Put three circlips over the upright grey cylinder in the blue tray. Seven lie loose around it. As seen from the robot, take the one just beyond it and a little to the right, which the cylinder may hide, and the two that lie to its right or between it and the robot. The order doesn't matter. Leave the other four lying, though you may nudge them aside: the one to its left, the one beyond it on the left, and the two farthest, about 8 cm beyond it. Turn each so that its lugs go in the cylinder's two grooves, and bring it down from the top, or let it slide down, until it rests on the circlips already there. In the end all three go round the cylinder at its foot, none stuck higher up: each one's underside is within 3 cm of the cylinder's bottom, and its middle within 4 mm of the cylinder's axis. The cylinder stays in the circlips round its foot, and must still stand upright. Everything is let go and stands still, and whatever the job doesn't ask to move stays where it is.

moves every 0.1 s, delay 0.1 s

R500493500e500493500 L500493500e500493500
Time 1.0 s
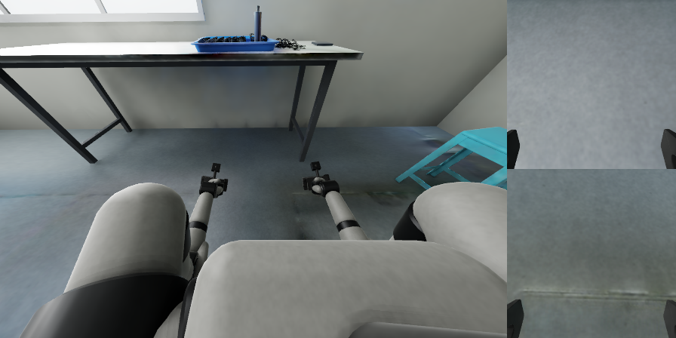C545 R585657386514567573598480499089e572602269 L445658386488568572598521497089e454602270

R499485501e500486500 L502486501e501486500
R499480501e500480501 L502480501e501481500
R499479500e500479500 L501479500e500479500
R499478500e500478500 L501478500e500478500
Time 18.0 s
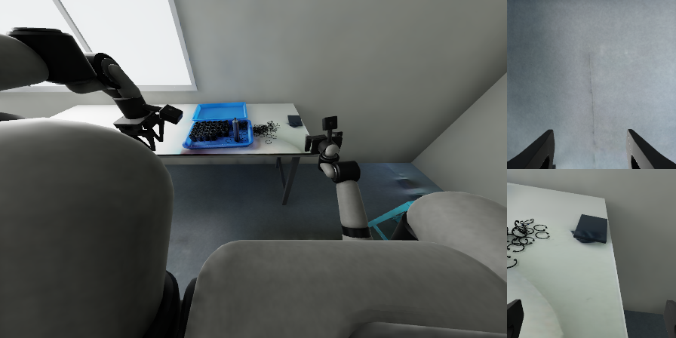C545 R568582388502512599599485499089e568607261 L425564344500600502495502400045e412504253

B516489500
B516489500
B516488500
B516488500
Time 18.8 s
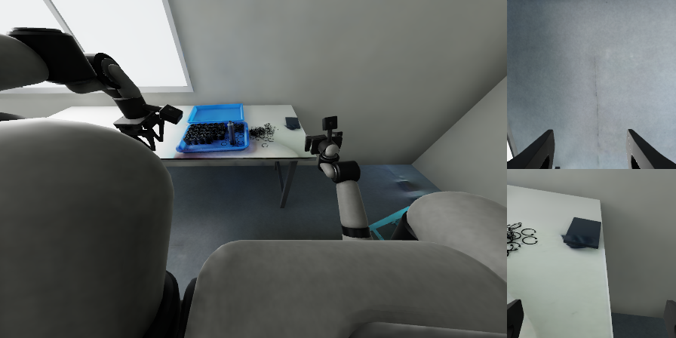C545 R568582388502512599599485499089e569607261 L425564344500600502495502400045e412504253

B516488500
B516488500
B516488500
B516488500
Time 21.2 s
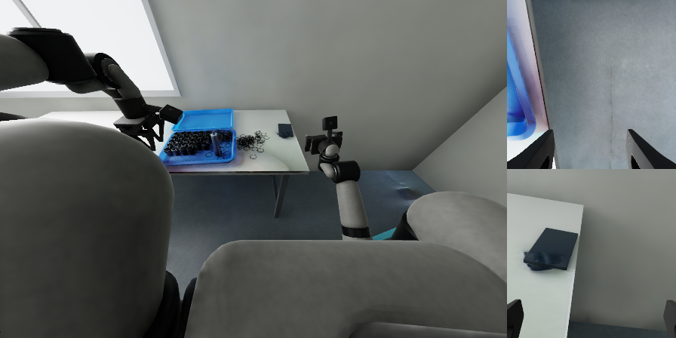C545 R568582388502512599599485499089e569607261 L425564344500600502495502400045e412504253

B516488500
B516488500
B516489500
B516489500
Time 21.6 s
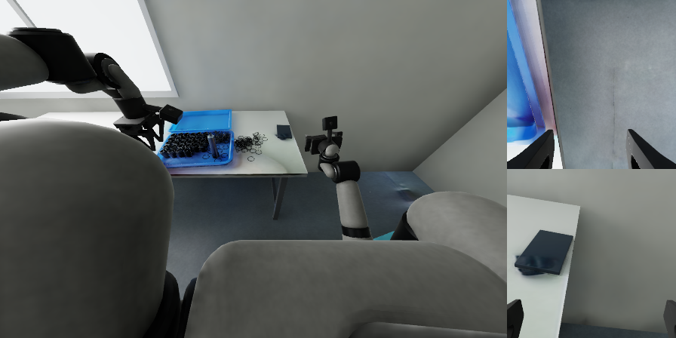C545 R568582388502512599599485499089e568607261 L425564344500600502495502400045e412504253

B516489500
B516489500
B516488500
B516488500
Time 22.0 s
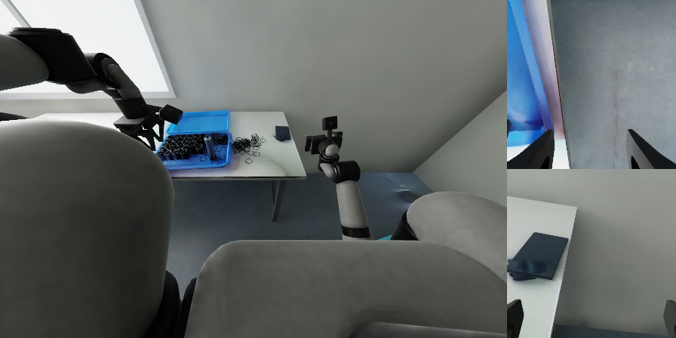C545 R568582388502512599599485499089e569607261 L425564344500600502495502400045e412504253

B516488500
B516488500
B516489500
B516489500
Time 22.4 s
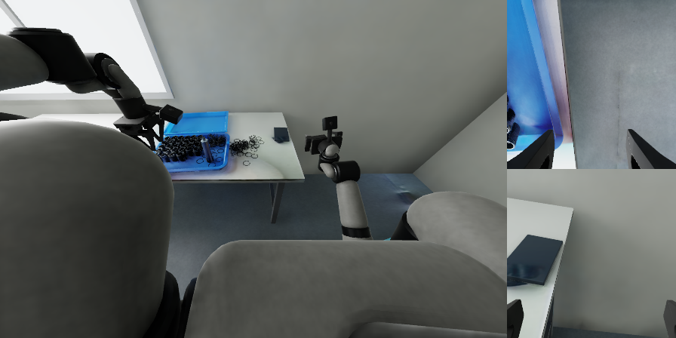C545 R568582388502512599599485499089e568607261 L425564344500600502495502400045e412504253

B516489500
B516488500
B516488500
B516488500
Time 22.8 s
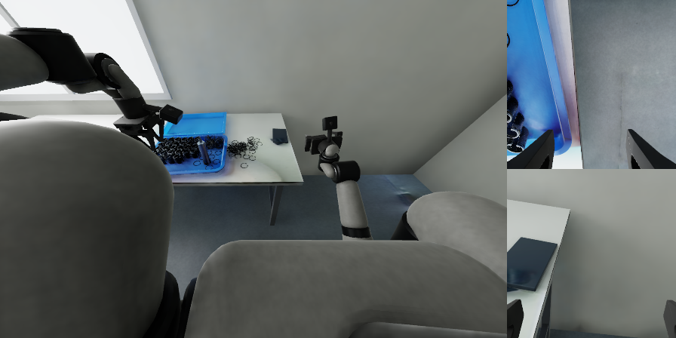C545 R568582388502512599599485499089e568607261 L425564344500600502495502400045e412504253

B516488500
B516489500
B516489500
B516489500
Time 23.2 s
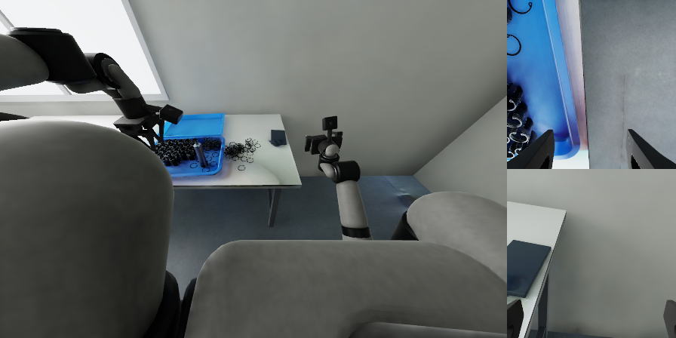C545 R568582388502512599599485499089e569607261 L425564344500600502495502400045e412504253

B516489500
B516488500
B516488500
B516488500
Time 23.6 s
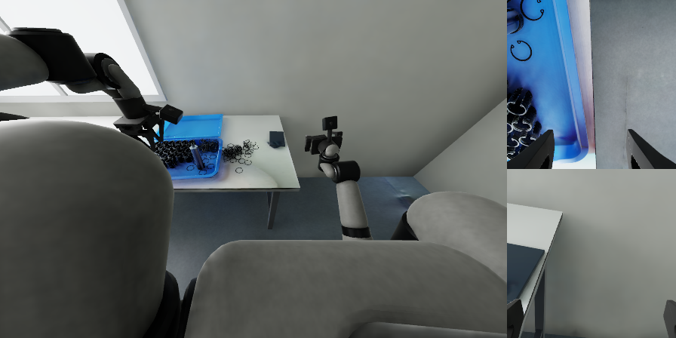C545 R568582388502512599599485499089e568607261 L425564344500600502495502400045e412504253

B516488500
B516489500
B516489500
B516489500
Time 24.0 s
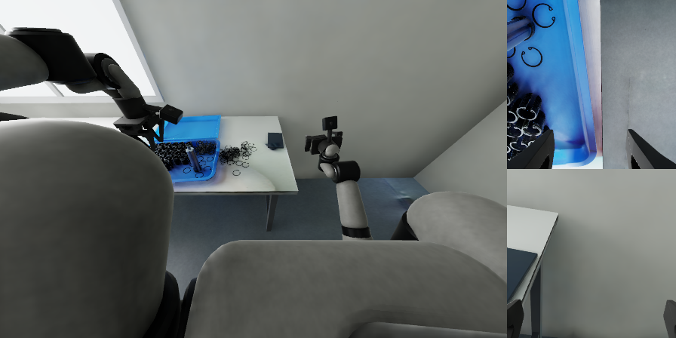C545 R568582388502512599599485499089e569607261 L425564344500600502495502400045e412504253

B516488500
B516488500
B516488500
B516489500
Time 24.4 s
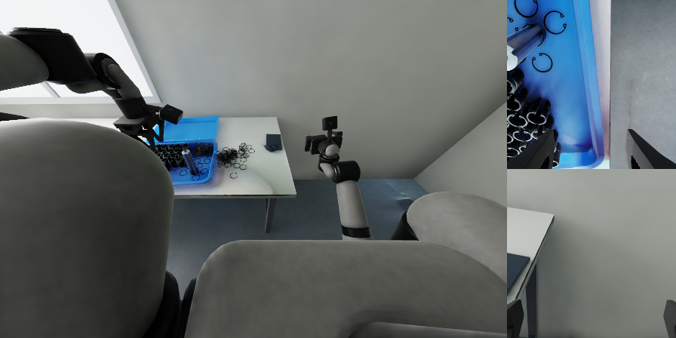C545 R568582388502512599599485499089e568607261 L425564344500600502495502400045e412504253

B516489500
B516489500
B516488500
B516488500
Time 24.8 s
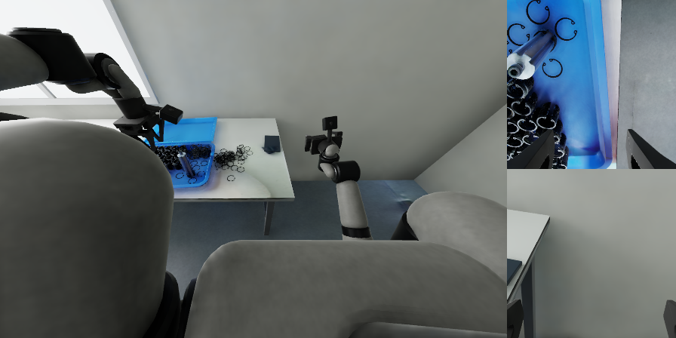C545 R568582388502512599599485499089e568607261 L425564344500600502495502400045e412504253

B516488500
B516488500
B516489500
B516489500
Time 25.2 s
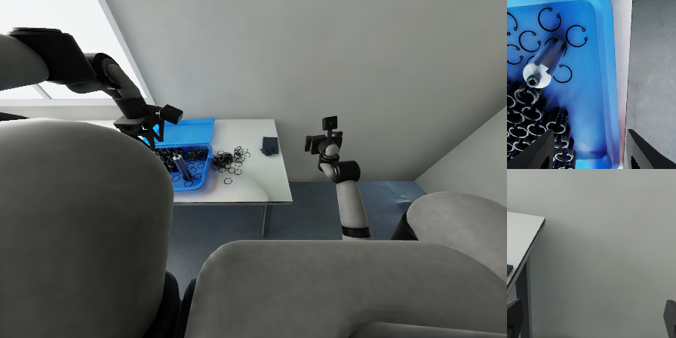C545 R568582388502512599599485499089e568607261 L425564344500600502495502400045e412504253

B516489500
B516488500
B512491500
B508494500
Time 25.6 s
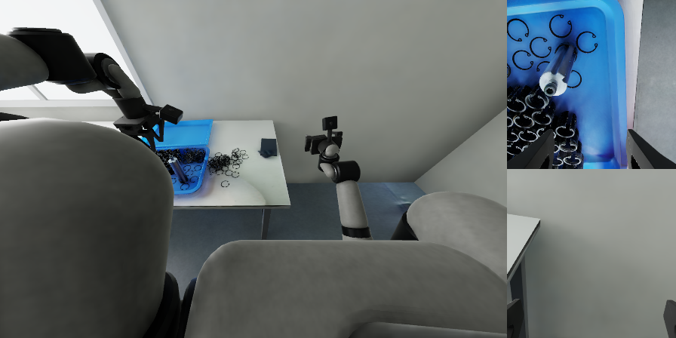C545 R568582388502512599599485499089e568607260 L425564344500600502495502400045e412504253

B504497500
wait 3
B506498500
B511497500
B515497500
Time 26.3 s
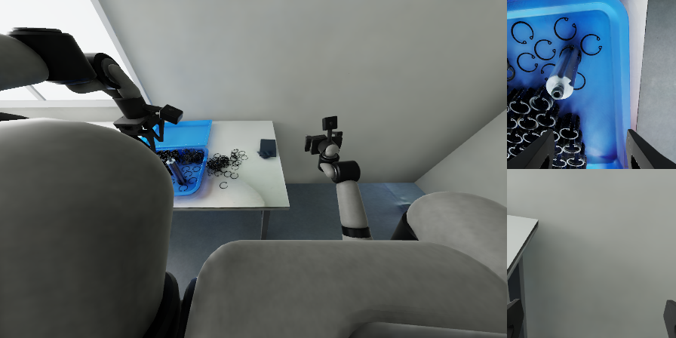C545 R568582388502512599599485499089e569607261 L425564344500600502495502400045e412504254

B518496500
B519496499
B519496500
B519497500
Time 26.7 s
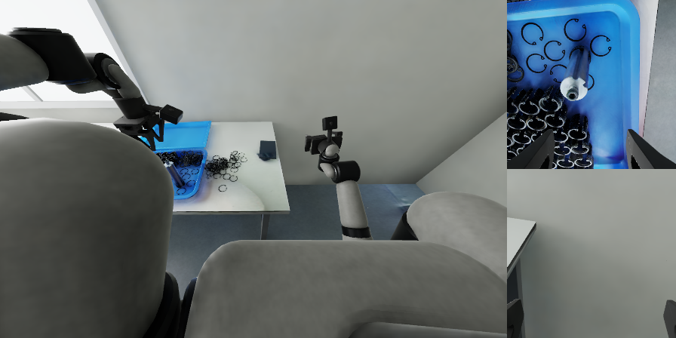C545 R568582388502512599599485499089e568607261 L425564344500600502495502400045e412504253

B519497500
B519497500
B518497500
B518496500
